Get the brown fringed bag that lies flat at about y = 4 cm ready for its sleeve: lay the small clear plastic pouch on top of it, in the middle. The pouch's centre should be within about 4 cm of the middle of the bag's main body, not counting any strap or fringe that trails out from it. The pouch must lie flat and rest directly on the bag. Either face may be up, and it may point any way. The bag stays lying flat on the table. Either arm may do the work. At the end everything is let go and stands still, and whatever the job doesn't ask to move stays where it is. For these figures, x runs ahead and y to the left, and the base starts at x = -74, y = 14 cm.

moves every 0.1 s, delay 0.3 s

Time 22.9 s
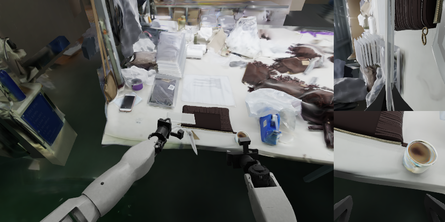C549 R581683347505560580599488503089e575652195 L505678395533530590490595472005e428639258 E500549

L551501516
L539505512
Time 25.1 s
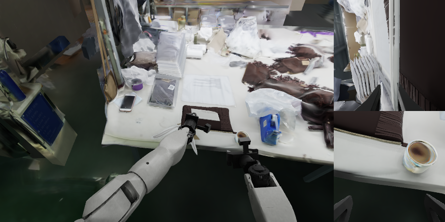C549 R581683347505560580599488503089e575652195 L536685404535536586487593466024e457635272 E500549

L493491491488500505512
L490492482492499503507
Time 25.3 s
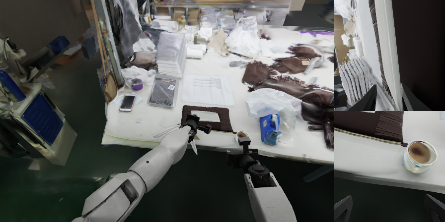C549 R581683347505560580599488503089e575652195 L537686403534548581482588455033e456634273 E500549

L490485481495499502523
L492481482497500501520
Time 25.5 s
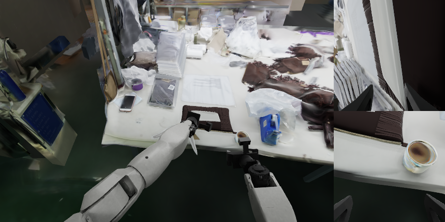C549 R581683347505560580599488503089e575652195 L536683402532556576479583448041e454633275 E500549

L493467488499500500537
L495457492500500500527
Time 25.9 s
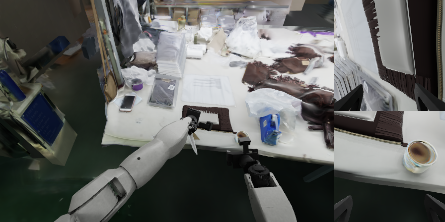C549 R581683347505560580599488503089e575652195 L534674394530561573477579443080e445633274 E500549

L497499502
L498501501
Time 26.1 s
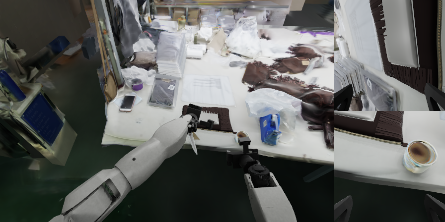C549 R581683347505560580599488503089e575652195 L534668393531561573477579443089e443633274 E500549

hold
hold
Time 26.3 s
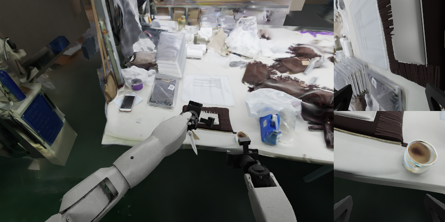C549 R581683347505560580599488503089e575652195 L533667394531561573477579444089e443632275 E500549

hold
hold
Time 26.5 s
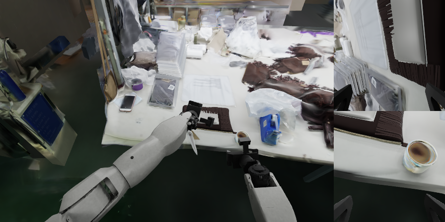C549 R581683347505560580599488503089e575652195 L533667394531561573477579444089e443632275 E500549

hold
hold
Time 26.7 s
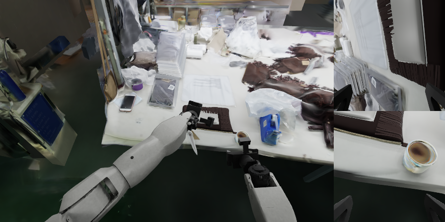C549 R581683347505560580599488503089e575652195 L533667394531561573477579444089e443632275 E500549

hold
hold
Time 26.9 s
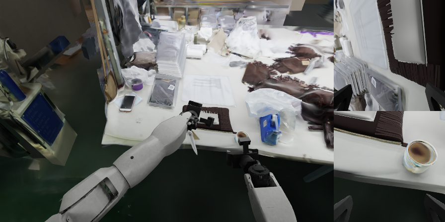C549 R581683347505560580599488503089e575652195 L533667394531561573477579444089e443632275 E500549

hold
hold
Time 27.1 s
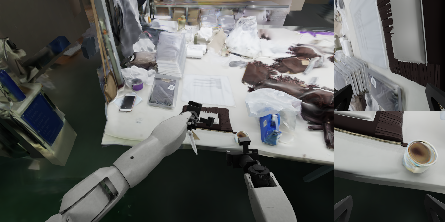C549 R581683347505560580599488503089e575652195 L533667394531561573477579444089e443632275 E500549

hold
hold
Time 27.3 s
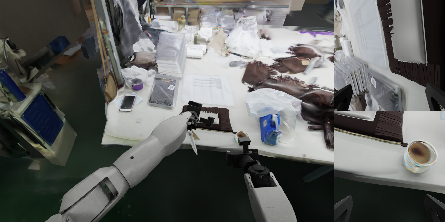C549 R581683347505560580599488503089e575652195 L533667394531561573477579444089e443632275 E500549

hold
hold
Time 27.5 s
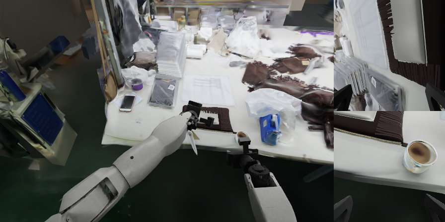C549 R581683347505560580599488503089e575652195 L533667394531561573477579444089e443632275 E500549

done
